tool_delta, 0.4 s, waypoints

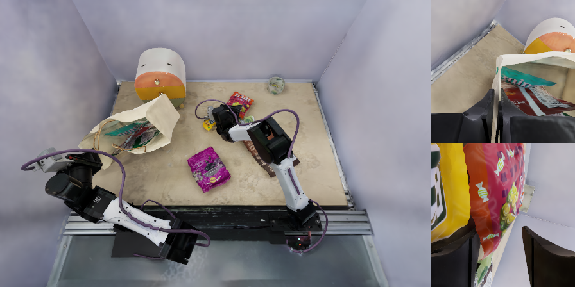R 119 823 639, 27 37 89, 6 -93 36, 51. L -427 620 307, -37 8 93, 78 -51 36, 5. Camera 857, 0 88 48, 100 0 0

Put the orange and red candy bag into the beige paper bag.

R500504500499501502494 L500501500499500500495
